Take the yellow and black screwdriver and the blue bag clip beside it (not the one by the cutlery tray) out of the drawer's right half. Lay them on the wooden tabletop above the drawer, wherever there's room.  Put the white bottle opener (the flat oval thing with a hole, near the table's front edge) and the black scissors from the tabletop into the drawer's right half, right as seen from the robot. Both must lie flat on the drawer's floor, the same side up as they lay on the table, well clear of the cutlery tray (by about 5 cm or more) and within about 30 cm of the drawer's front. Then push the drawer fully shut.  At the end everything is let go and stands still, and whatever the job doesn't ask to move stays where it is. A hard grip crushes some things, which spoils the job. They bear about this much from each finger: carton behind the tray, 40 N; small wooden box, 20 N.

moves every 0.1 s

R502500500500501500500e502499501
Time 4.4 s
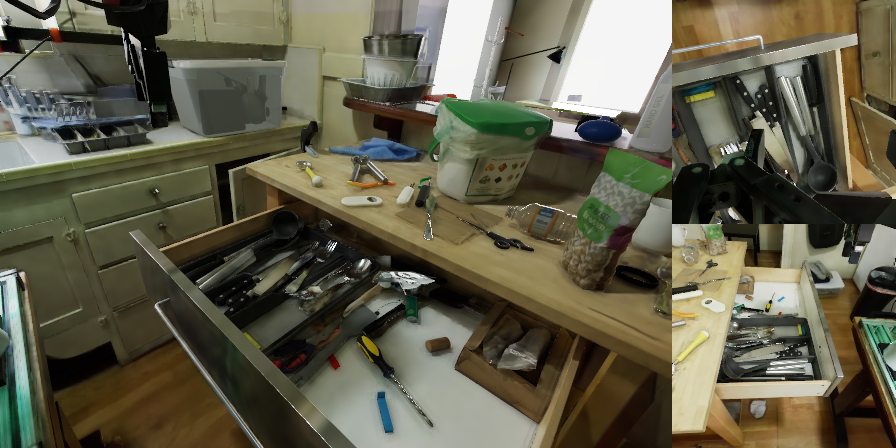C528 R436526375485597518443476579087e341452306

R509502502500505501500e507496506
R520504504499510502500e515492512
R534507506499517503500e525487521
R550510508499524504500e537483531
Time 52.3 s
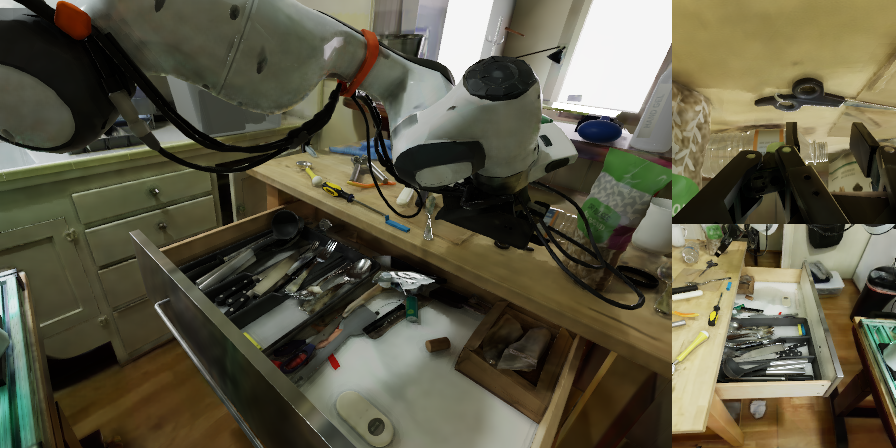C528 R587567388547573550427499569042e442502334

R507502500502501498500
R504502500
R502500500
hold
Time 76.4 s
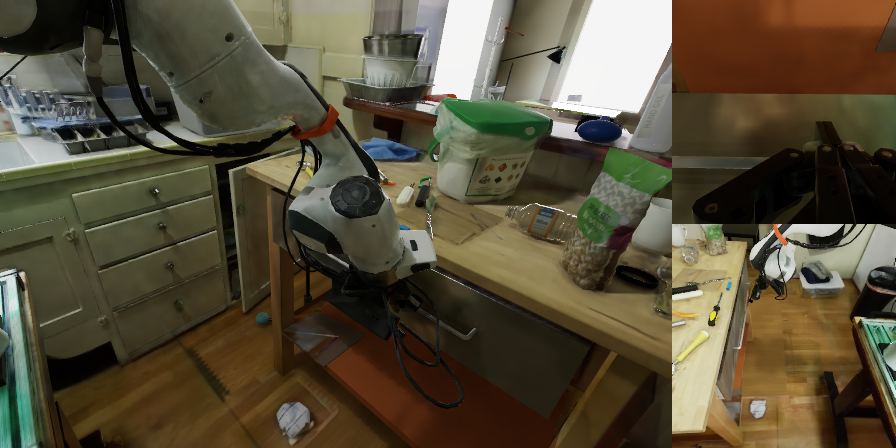C528 R543615380535586537427500568000e435488341

R525502517
R523502515
R521503515
R521503515
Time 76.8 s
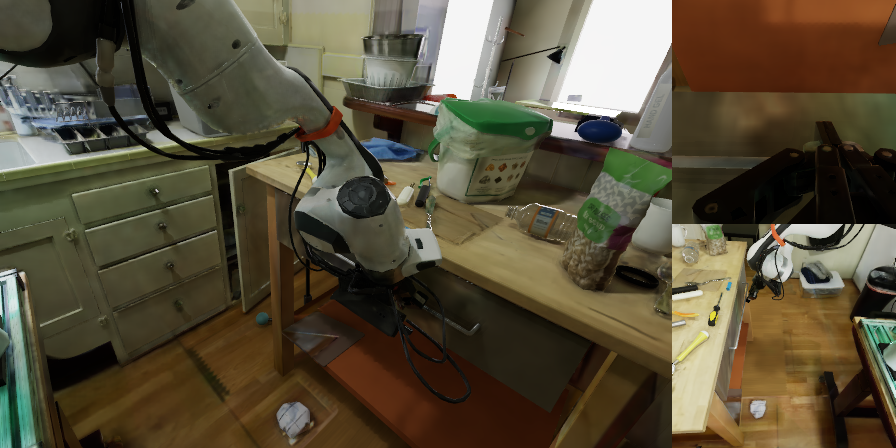C528 R546615382536585538427500568000e436490342

R521503515
R521503516
R520503515
R518503514
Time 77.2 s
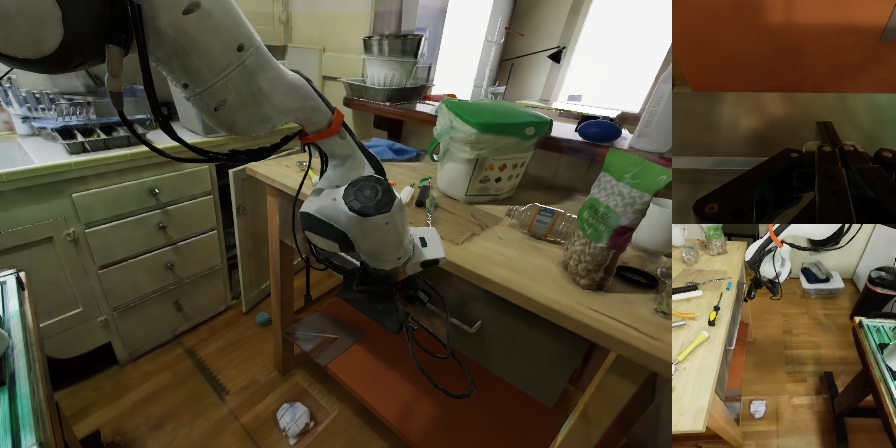C528 R547616384536585538427500568000e437491343

R516503512
R514503510
R513503508
R512503508
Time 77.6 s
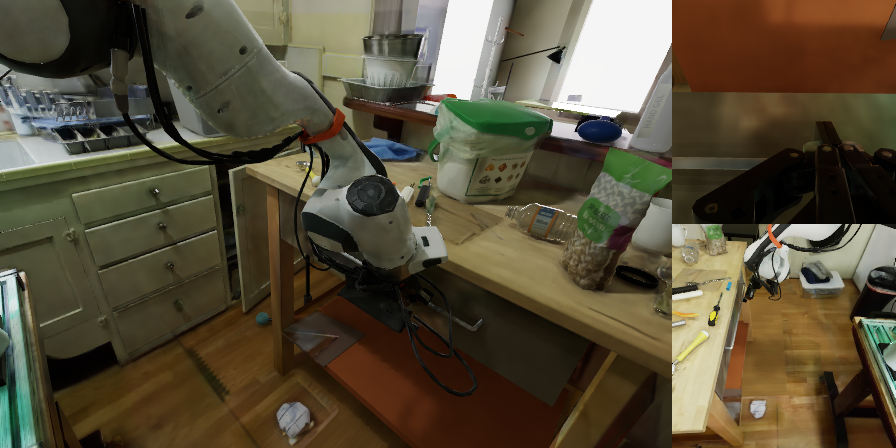C528 R549616385535585538427500568000e437492344

R511502508
R510501508
R509500507
R507499507
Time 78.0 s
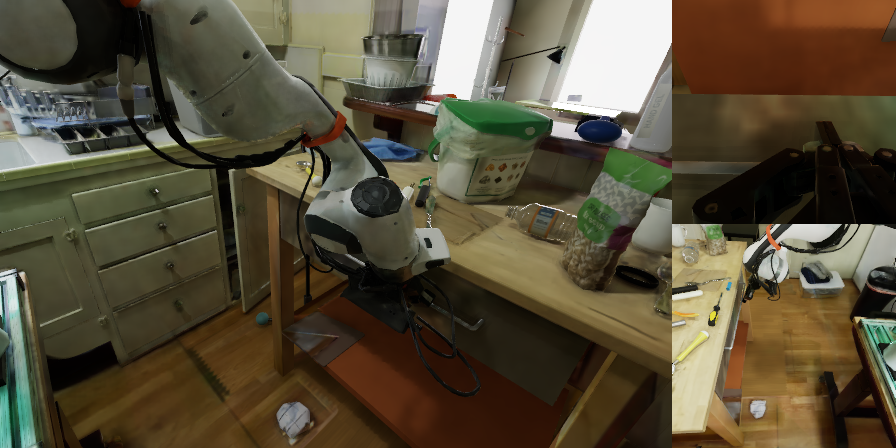C528 R550617385535586538427500568000e438494345

R507498507
R506497506
R505496506
R505495506
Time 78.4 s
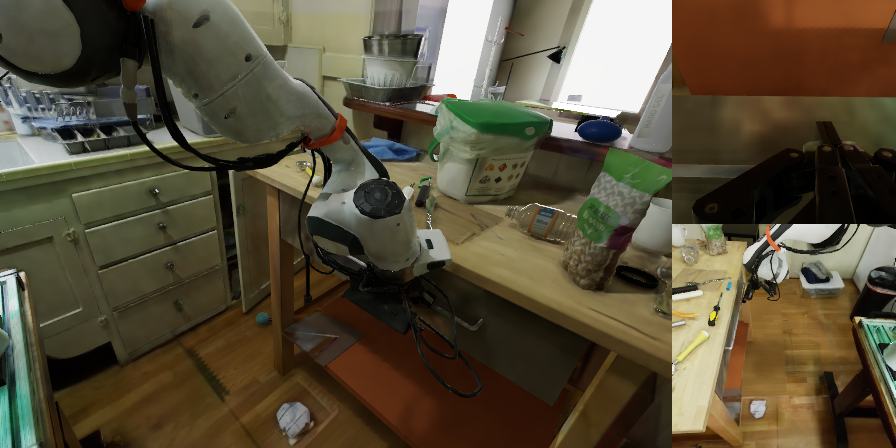C528 R550618385534586538426500568000e438494345

R505495506
R505495506
R505495506
R505495506
R505495506
R501493502
R498491499
R489484489
R482478482
R479476479
R472466473501500499540
R465460470501500499540
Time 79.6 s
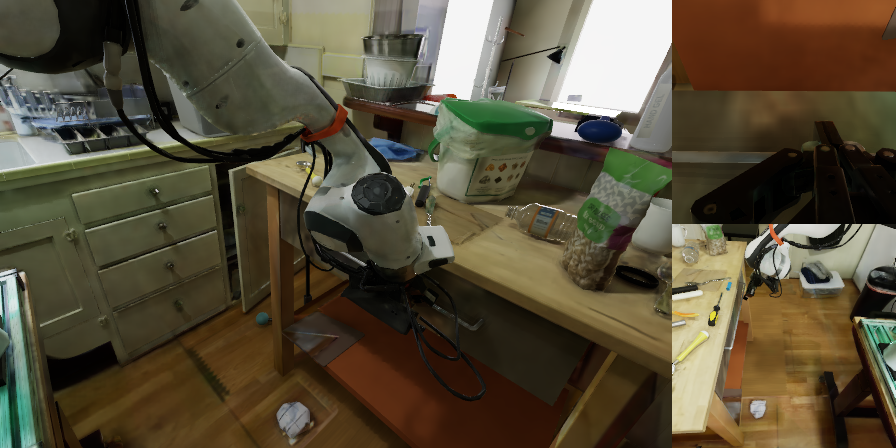C528 R549612382535585539427499568006e436490342

R464464472500500499540
R463471475499499500540
R465485480498499501540
R467497485498499502540
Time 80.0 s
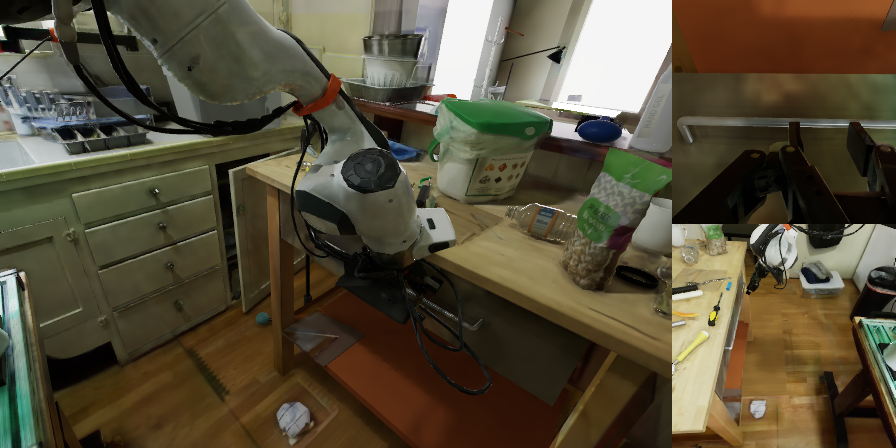C528 R547603378537584540427500569043e432482339

R471503488498499502540
R474505488499499502539
R476505488499499501530
R477503488499499501521
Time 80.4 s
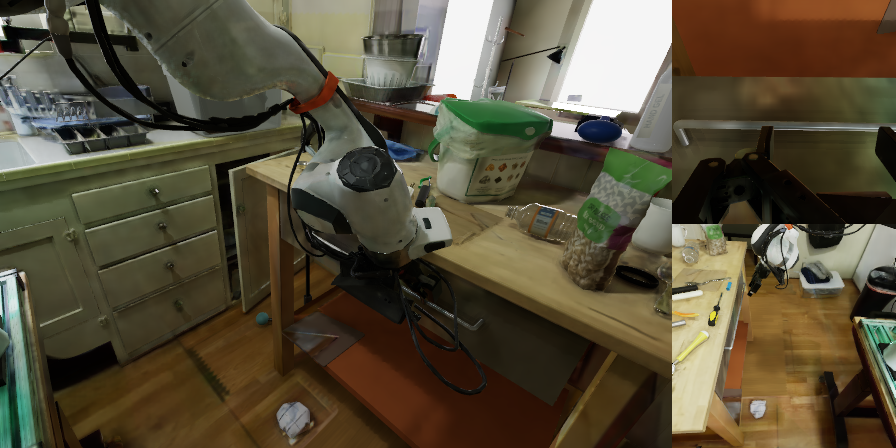C528 R545603377537584540427500568080e432481338

R479504489499500501512
R480506491
R482509495
R486510499
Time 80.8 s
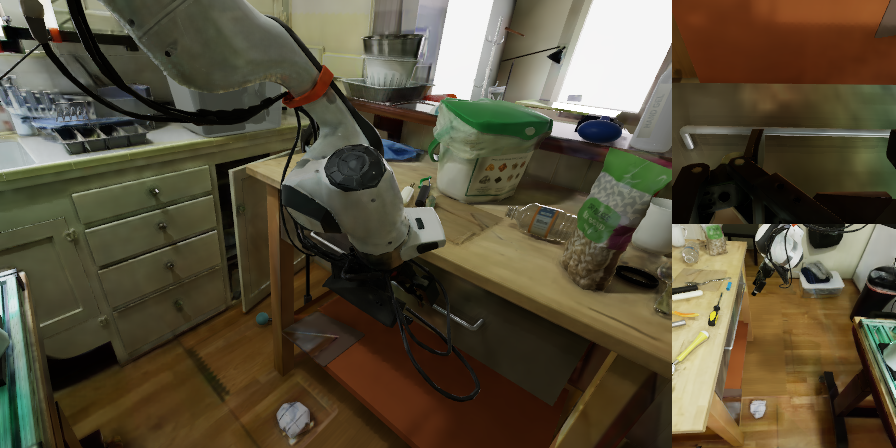C528 R541602375537584540427500568087e430478337

R492508501
R498505501
R502502501
R504500500
